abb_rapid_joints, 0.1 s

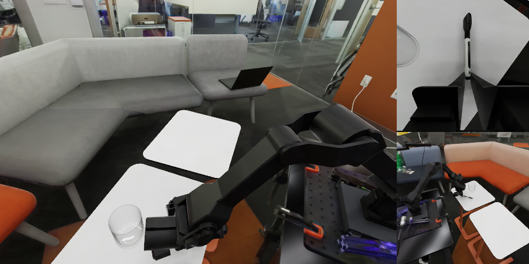R joints 32 148 92 -28 24 76, 423 180 24, 30 -30 -91, -71 -70 0, 7. Camera 312 417 574, 29 -74 -60, -91 -40 6
MoveAbsJ [31.8,147.8,92.0,-28.4,24.0,75.9], vmax, fine, tool0;
g_MoveTo 7.4;

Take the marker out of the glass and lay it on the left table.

MoveAbsJ [31.8,148.8,92.4,-27.8,24.0,75.8], vmax, fine, tool0;
g_MoveTo 0.0;
